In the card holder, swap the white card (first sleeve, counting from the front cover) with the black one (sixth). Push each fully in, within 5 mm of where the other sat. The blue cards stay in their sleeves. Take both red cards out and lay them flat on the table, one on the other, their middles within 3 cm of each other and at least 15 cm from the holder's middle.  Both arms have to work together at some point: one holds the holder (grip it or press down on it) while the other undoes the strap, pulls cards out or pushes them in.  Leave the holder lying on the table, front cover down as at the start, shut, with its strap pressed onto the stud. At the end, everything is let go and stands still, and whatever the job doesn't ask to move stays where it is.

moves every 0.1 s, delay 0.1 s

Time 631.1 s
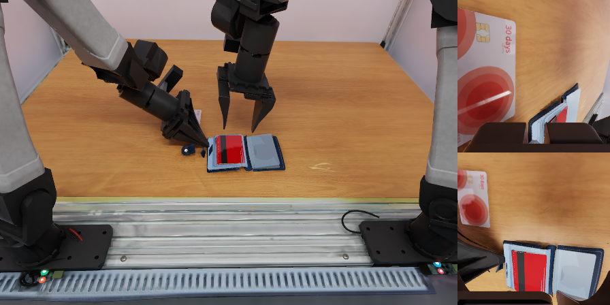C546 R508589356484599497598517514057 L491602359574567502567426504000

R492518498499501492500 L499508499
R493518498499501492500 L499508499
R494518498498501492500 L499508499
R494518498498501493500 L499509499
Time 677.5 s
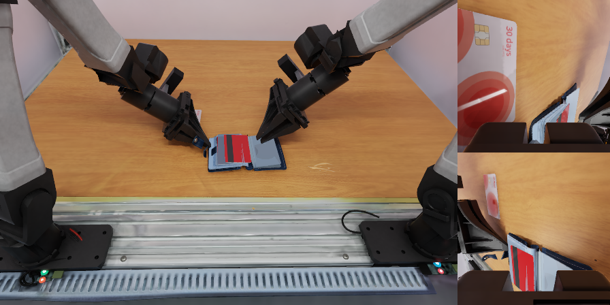C546 R520597355427568496568573509011 L492603359577564500564423505000

R500507492496497516500 L497507499500499504500
R495510492495497511500 L497507499500499504500
R493512492495497508500 L497507499500499504500
R493513494494498506500 L497507499500499504500
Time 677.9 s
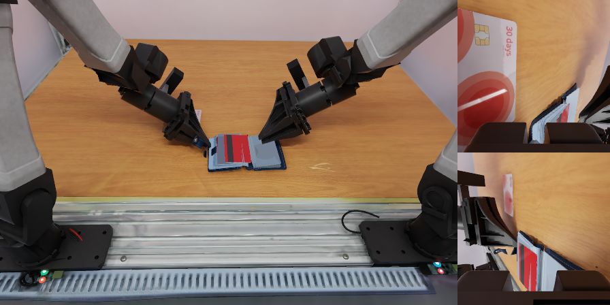C546 R520598355416555496554583513011 L492603359577564500564423505000

R494514494493499505500 L497507499500499504500
R494515494493500504500 L497507499500499504500
R495513494493500502500 L497507499500499504500
R497511494493500501500 L497507499500499504500
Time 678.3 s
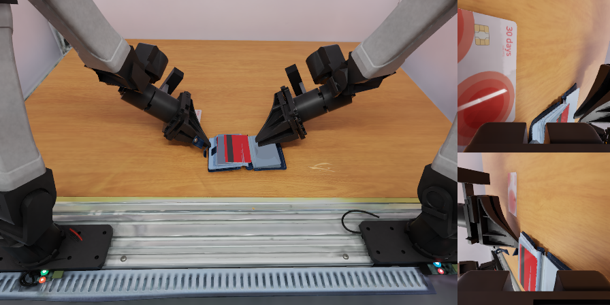C546 R518600355413549495548587513011 L492603359577564500564423505000

R498509496494500500500 L497507499500499504500
R498509497495500500500 L497507499500499504500
R498509497495500499500 L497507499500499504500
R498509497495500499500 L497507499500499504500
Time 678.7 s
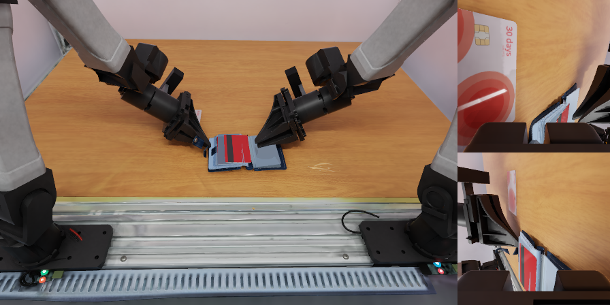C546 R518600354412548494547588512011 L492603359577564500564423505000

R499507498497501499500 L497507499500499504500
R498503500 L497507499500499504500
R498501500 L497506499500499504500
R499502499 L497507499500499504500
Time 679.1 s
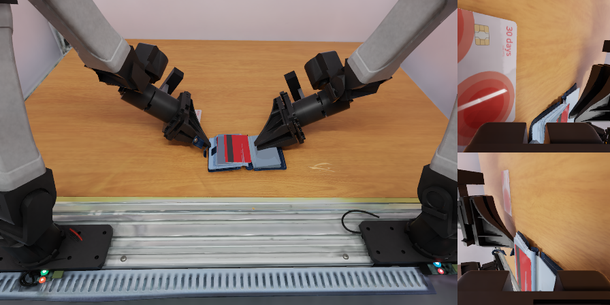C546 R518602354413548493547588508011 L492603359577564500564423505000

R499502499 L497507499500499504500
L497507499500499504500
L497507499500499504500
L497507499500499504500
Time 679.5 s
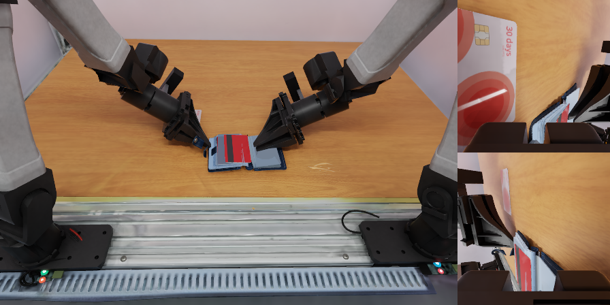C546 R517602354413548493547588508011 L492603359577564500564423505000

L497507499500499504500
L497507499500499504500
L497507499500499504500
L497507499500499504500
L497507499500499504500
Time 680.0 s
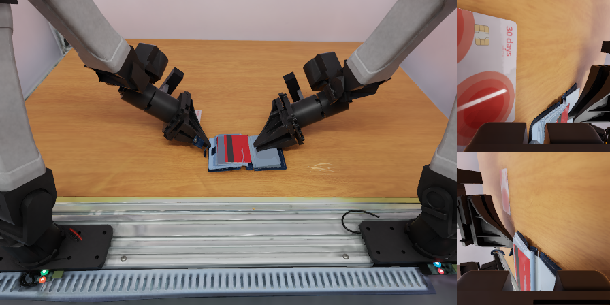C546 R518602354413548493548587508011 L492603359577564500564423505000

R498500500 L497507499500499504500
R495500500 L497507499500499504500
R493501499 L497507499500499504500
R493501499 L497507499500499504500
R493501499 L497507499500499504500
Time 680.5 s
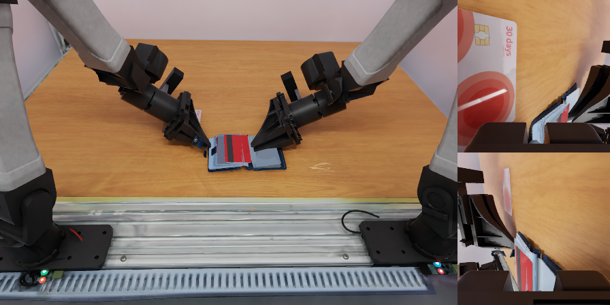C546 R516602354413548493547587510011 L492603359577564500564423505000

R493501499 L497507499500499504500
R493501500 L497507499500499504500
R493501500 L497507499500499504500
R495501500 L497507499500499504500
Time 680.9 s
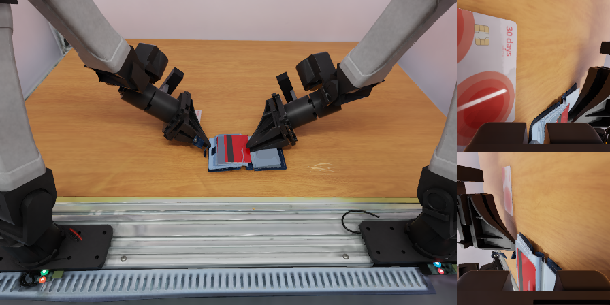C546 R513602353413548493548587510011 L492603359577564500564423505000

R497500501 L497507499500499504500
L497507499500499504500
L497507499500499504500
L497506499500499504500
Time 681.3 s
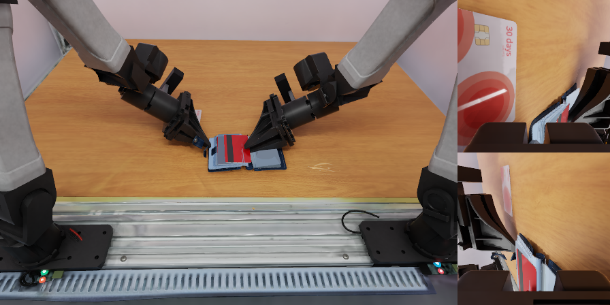C546 R513603353413549493548587509011 L492603359577564500564423505000

L497507499500499504500
L497507499500499504500
L497507499500499504500
L497507499500499504500
L497507499500499504500
L497507499500499504500
L497507499500499504500
L497507499500499504500
L497507499500499504500
L497507499500499504500
R500499502 L497507499500499504500
R500498502 L497507499500499504500
R500498502500500501500 L497507499500499504500
R500497502 L497507499500499504500
R500497501500500502495 L497507499500499504500
R500497501500500502495 L497507499500499504500
R500497501500499502495 L497507499500499504500
R500497500 L497507499500499504500
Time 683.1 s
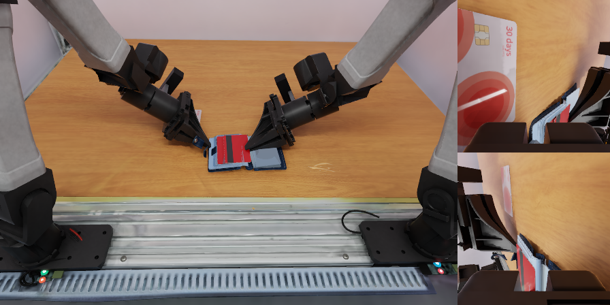C546 R512603353413548493548587508003 L492603359577564500564423505000

R500496500 L497507499500499504500
R501494500500499503500 L497507499500499504500
R501493500 L497507499500499504500
R502493500 L497507499500499504500
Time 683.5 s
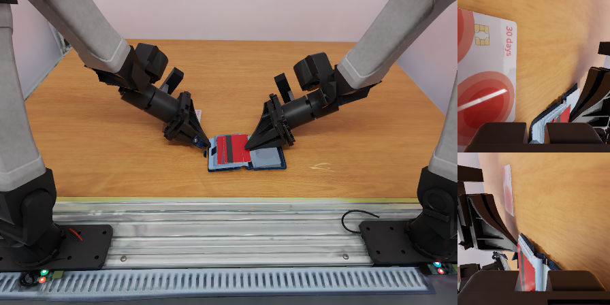C546 R512602353412548492547588508003 L492603359577564500564423505000

R506491500500500504498 L497507499500499504500
R510489501500500505498 L497507499500499504500
R513488500500500506498 L497507499500499504500
R515489499501500506498 L497507499500499504500
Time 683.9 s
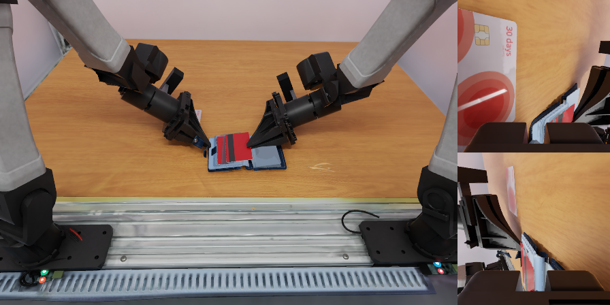C546 R514601354411544492544590507002 L492603359577564500564423505000

R518489498501500505499 L497507499500499504500
R521490496501499505499 L497507499500499504500
R522488495502499506499 L497507499500499504500
R521487495504498506499 L497507499500499504500
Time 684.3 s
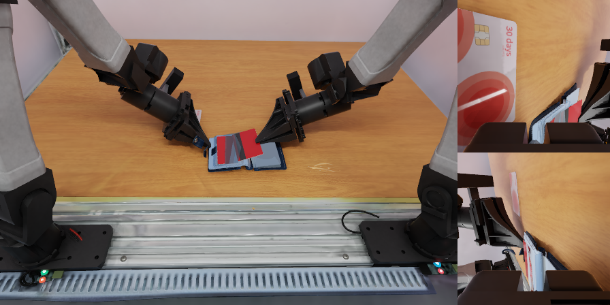C546 R518599355409540492540592503001 L492603359577564500564423505000

R515489494504498505500 L497507499500499504500
R515482498505498505500 L497507499500499504500
R518473503504498505500 L497507499500499504500
R514474506506498505500 L497507499500499504500
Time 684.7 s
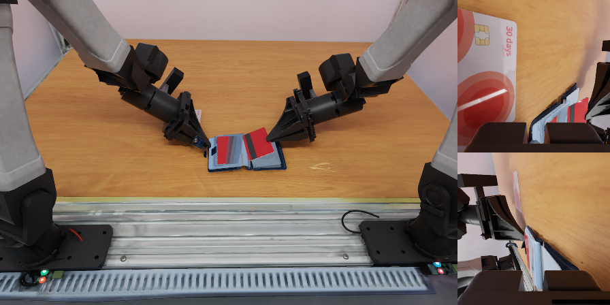C546 R524597354408537490537593499000 L492603359577564500564423505000

R506480510512498505500 L497507499500499504500
R501487505511498503500 L497507499500499504500
R501491501507499502500 L497507499500499504500
R501491501506499501500 L497507499500499504500
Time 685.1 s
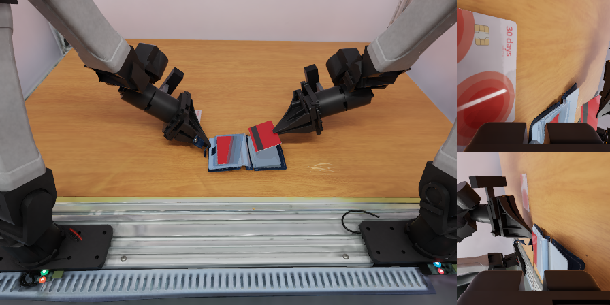C546 R526593356407535491535594502000 L492603359577564500564423505000

R501491501506499501500 L497507499500499504500
R501493500505499501500 L497507499500499504500
R501497500 L497507499500499504500
L497507499500499504500
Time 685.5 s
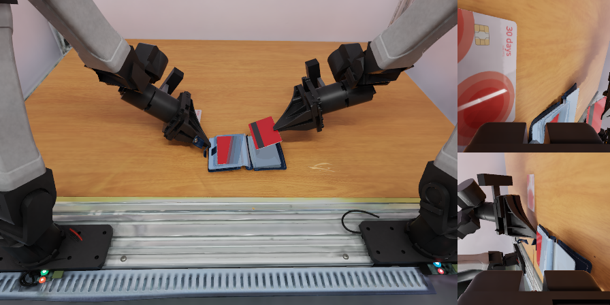C546 R526591356406534491533594507000 L492603359577564500564423505000

L497507499500499504500
L497507499500499504500
L497507499500499504500
L497506499500499504500
R511502511499506500500 L498504500501499503500
R521504522499511499500 L498502501501499503500
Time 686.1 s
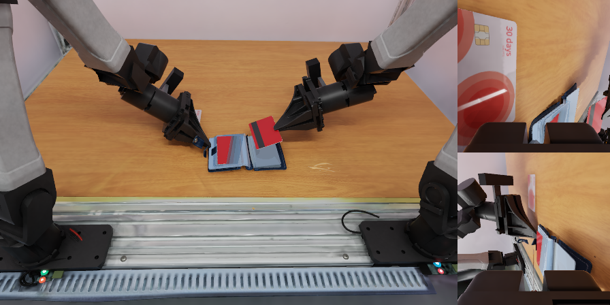C546 R527591356406534492533594508000 L492603359577564500564423505000

R522504523499511499500 L498502501501499503500
R523506524499512499500 L498499502502499503500
R524508527499512498500 L499497503503499502500
R522508526498511498500 L499496503503499502500
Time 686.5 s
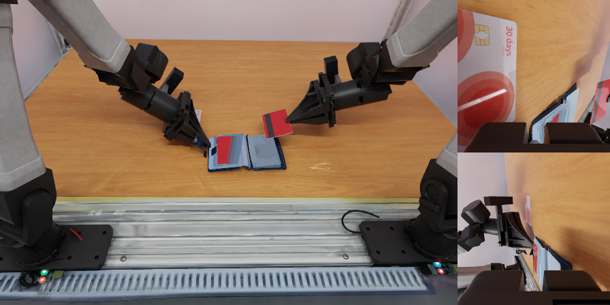C546 R534591363406534505534594504000 L492603359577564500564423505000

R523510529498512498500 L497491502503499503500
R525514530497514498500 L495486501502499503500
R522514526496513498500 L495484502502499502500
R523514527494513498500 L496478502502500499500
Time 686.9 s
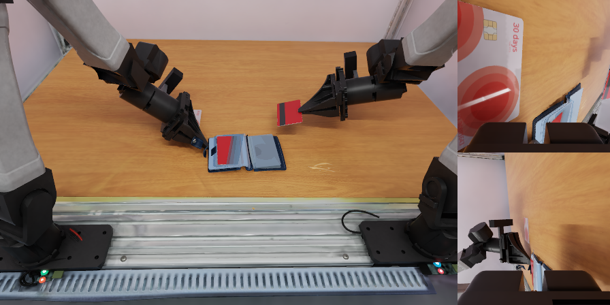C546 R543591372408534519535594502000 L491603359573568500568427507000

R525514529494514498500 L498472502502500498500
R523514528495513498500 L500471503503501496500
R525514529494514498500 L496468507505501493500
R526515530493515498500 L492465508506502490500
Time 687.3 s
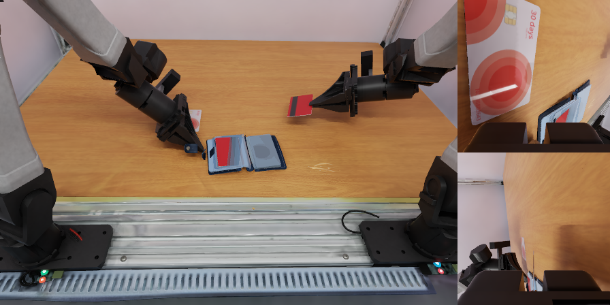C546 R551593380411535531535593497000 L488603356569573498573432510000

R523515528494514498500 L493464510506502489500
R525515529494515499500 L494463509507502487500
R526515530493515499500 L494461507507503486500
R524515527493514500500 L495461507507503486500
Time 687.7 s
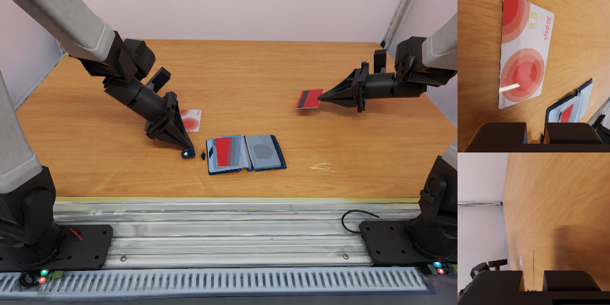C546 R557594388416536541536593493000 L483602356568574498573433512000

R513519519494510501500 L501464507507503486500
R501523511495506502500 L506467507507503487500
R495527506494503503500 L509468506506503488500
R493529503493502504500 L509469507506502488500
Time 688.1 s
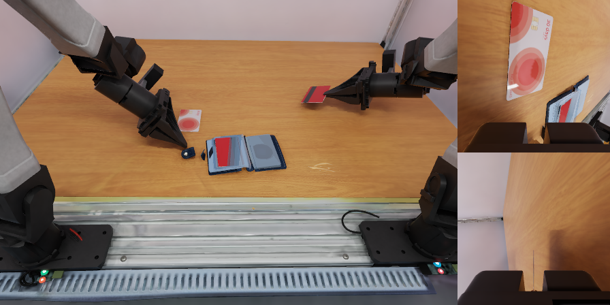C546 R563596396421535550536593491000 L480600356569572499572431510000

R493525500492502503514 L509469507506502488500
R493519497492501503508 L509469507505502488500
R494514497494501502507 L508473506505502490500
R495514497495501501500 L507480504503502492500
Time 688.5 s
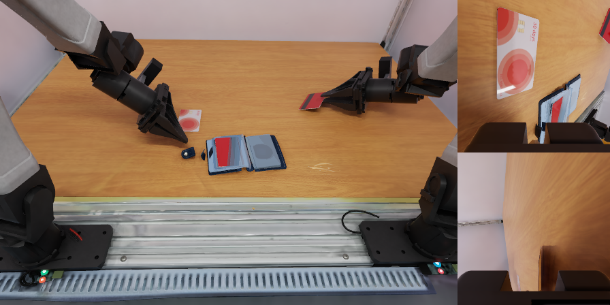C546 R563599397421534551534594489007 L480596357572569501569428507000

R494515496494501501507 L505488501501501494500
R494515496494501501500 L503494500499501496500
R495513496494501501500 L501498500
R497509496496501501500
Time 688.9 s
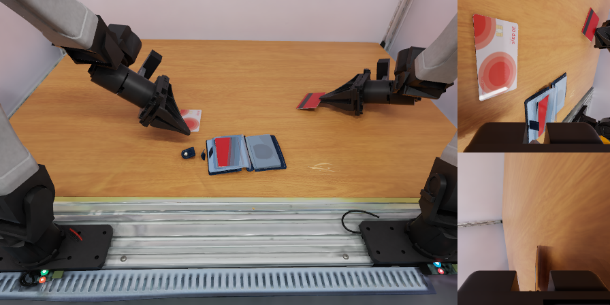C546 R562601397421535551533594487005 L482592358576564501564424505000

R499505497498500500507
R500503498499500500507 L499502499
L499502500
L499502500
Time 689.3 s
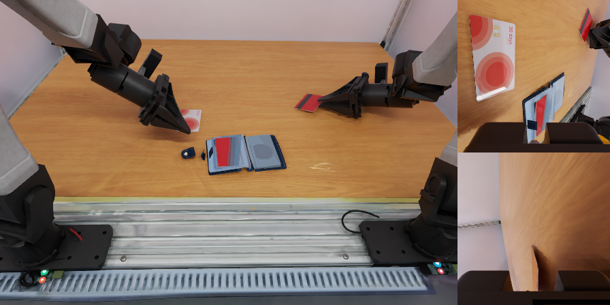C546 R562603396421535550532593485012 L482591358577564501564423505000

L499502500
L500502500
R504500496 L500502500
R508499493 L500502500
R510497493500500499500 L500502500
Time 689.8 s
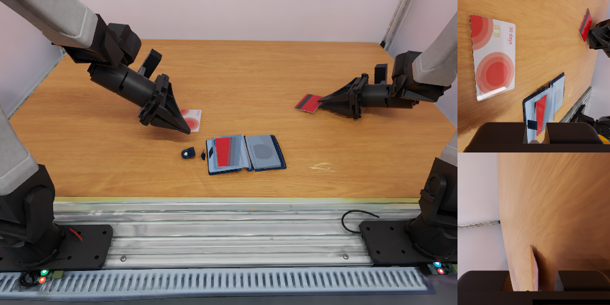C546 R561603395421536549532593483012 L482591358577564501564423505000

R510495496 L500502500
R512494497 L500502500
R513494498 L500502500
R515493498 L500502500
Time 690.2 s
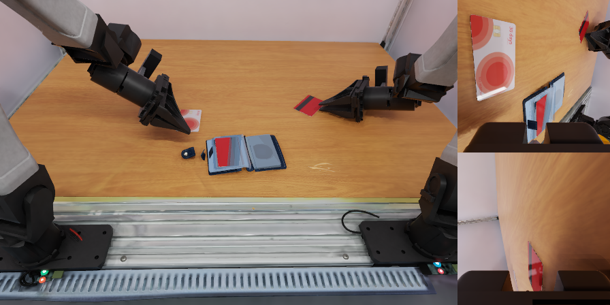C546 R562604393420536547533593484012 L482591358577564501564423505000

R516493498501502498500
R516493499501503498500
R514494502503503497500
R512494505503503497500
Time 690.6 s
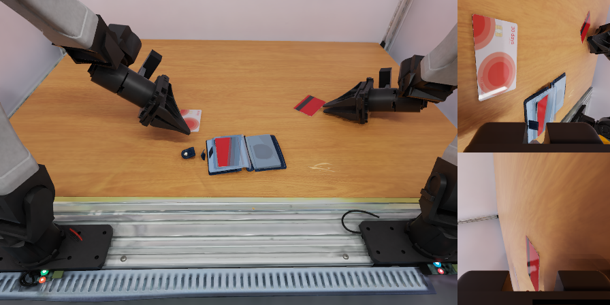C546 R564603391419536546532593483012 L482592358577564501564423506000

R511494505502503497500
R510494505502503497500
R510493506502503498500
R510493507502503498500
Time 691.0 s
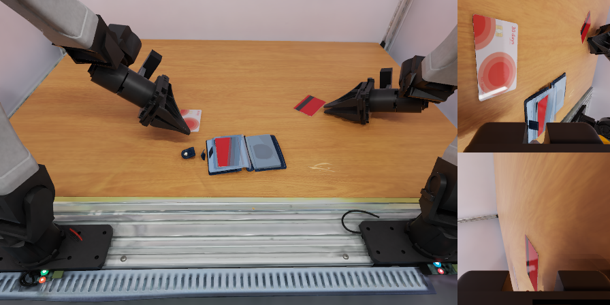C546 R564603390419537546533593483012 L482592358577564501564424506000

R508493507503503498500
R505493506503502498500
R501493505503500499500
R499493503
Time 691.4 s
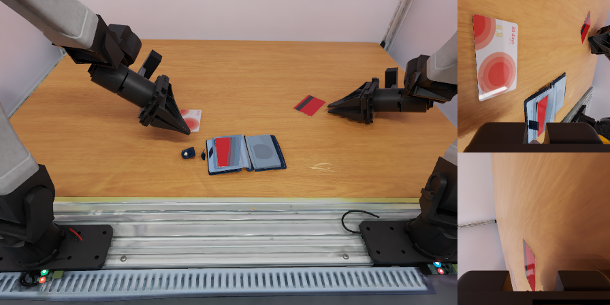C546 R567603391422539549534592481012 L482592358577564501564424506000

R498495502
R498496502
R498496502
R499497502
R499497502
R500498501
hold
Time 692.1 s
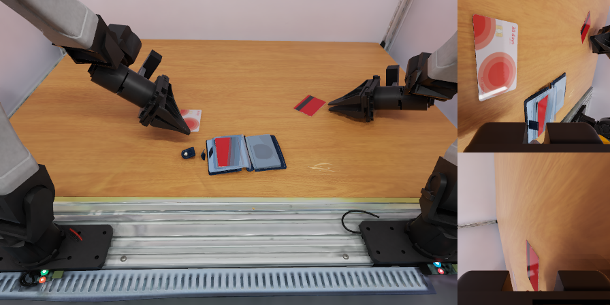C546 R567602392422538549534592483012 L482592358577564501564424506000

hold
hold
hold
hold
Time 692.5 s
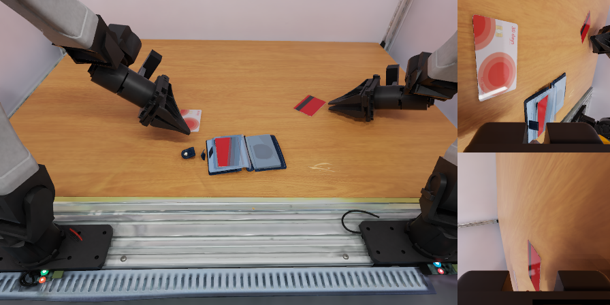C546 R567602392421537549534593483012 L482592358577564501564424506000

R496491493498495496507
R492483486496490492507
R490476484499486487511
R491476487504483483507
R483487484504483480513
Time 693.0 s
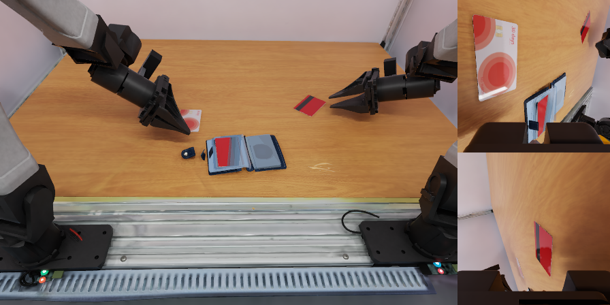C546 R564594386418544537537589475023 L482592358577564501564424506000

R476497481504484478508
R482506485502489483505
R481507484499491483508
R479506480496492481508
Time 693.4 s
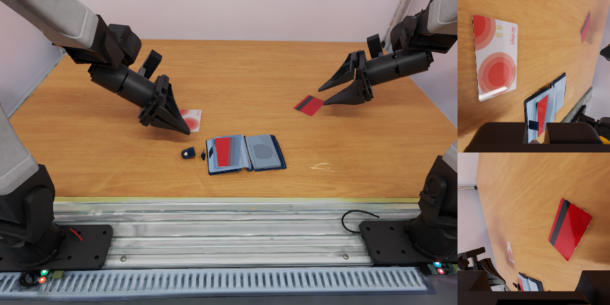C546 R556589381421556525554583487035 L482592358577564501564424506000

R484505483497494484506
R481502483497493484508
R479503480494493482508
R484505485495495485506
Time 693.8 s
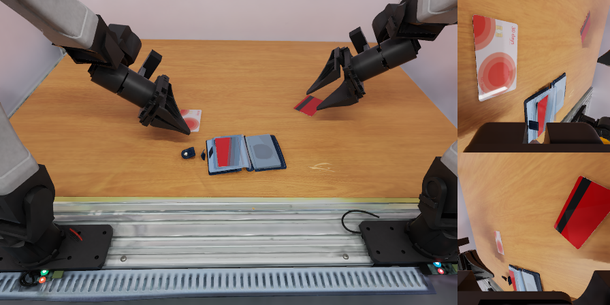C546 R549587375428567516567574492047 L482592358577564501564424506000

R481501486497494484509
R480500483496494482509
R485501487496496485505
R482500486497495484508
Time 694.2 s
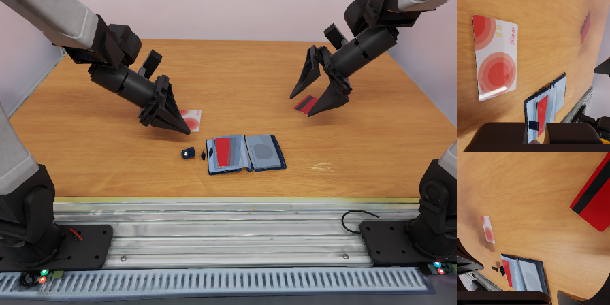C546 R540586369437577506577563497059 L482592358577564501564424506000

R481500484496495482508
R485502487497496485505
R480507490499497484500
R478513490499498481500
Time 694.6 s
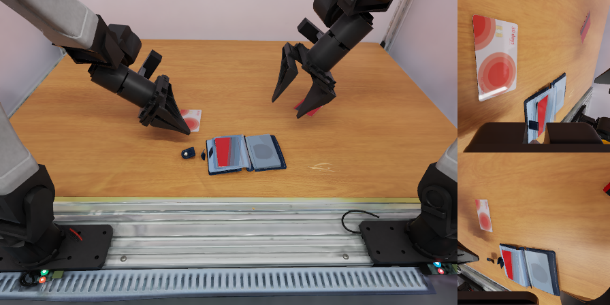C546 R532583365447585500585553504067 L482592358577564501564424506000

R480515491498499482500
R477519490497499481500
R477524489496500479500
R481523492497500481500
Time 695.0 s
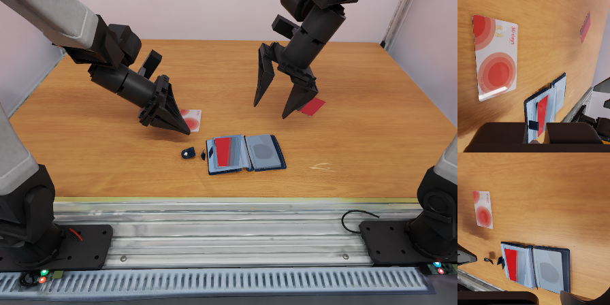C546 R524583362457590499590543510067 L482592358577564501564424506000

R479522491498500481500
R481522492498500481500
R480522493499500481500
R489520495499500485500
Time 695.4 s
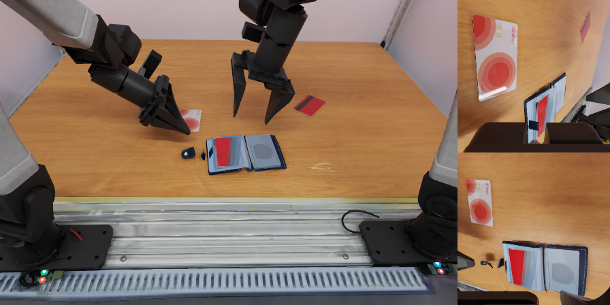C546 R513585358473596497595527514067 L482592358577564501564424506000

R493519497499501486500
R495518497499501487500
R494518498499501488500
R494518494498500488500
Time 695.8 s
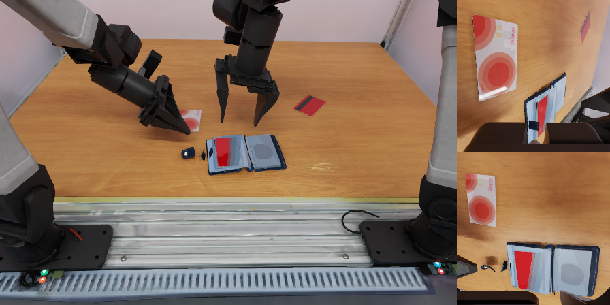C546 R508586357481598498597519516067 L482592358577564501564424506000

R496518495498500489500
R497518497499500490500
R499518497499500490500
R499517496498500490500
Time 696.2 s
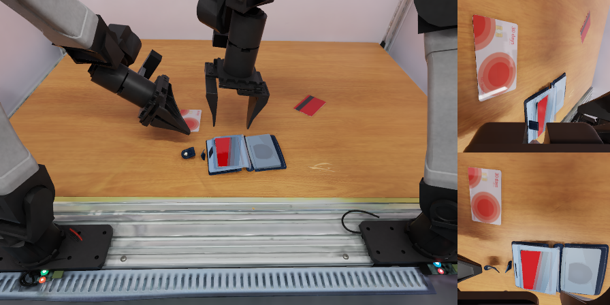C546 R504587356486599497597514517067 L482592358577564501564424506000

R499517496498500490500
R501517497498500492500
R503517497498500493500
R505516497498500493500
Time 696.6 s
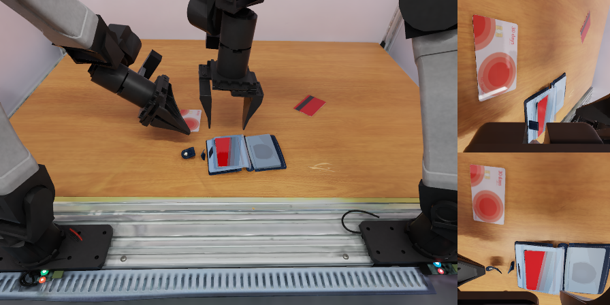C546 R502587355489599498598511518067 L482592358577564501564424506000

R505516498498500493500
R505516497498500493500
R506516497498500493500
R505514497498500494500
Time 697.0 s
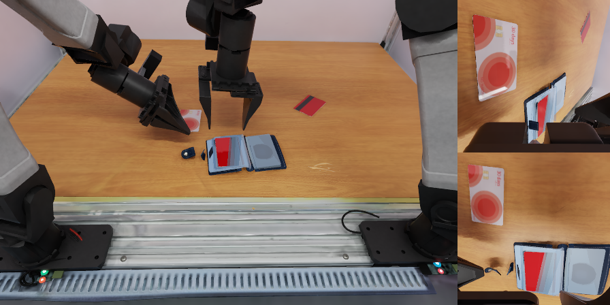C546 R502588355491600497598509518067 L482592358577564501564424506000

R504508498499500496500
R502503500
hold
hold
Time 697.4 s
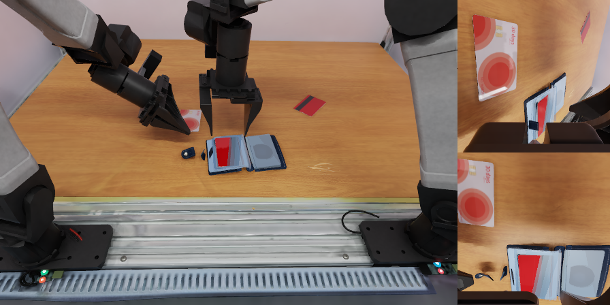C546 R503591355495600496598505518067 L482592358577564501564424506000

hold
R503505500
R505510500500500499500
R507511499
R510514498499500497506
R512515497499500497506
R512516497499500497505
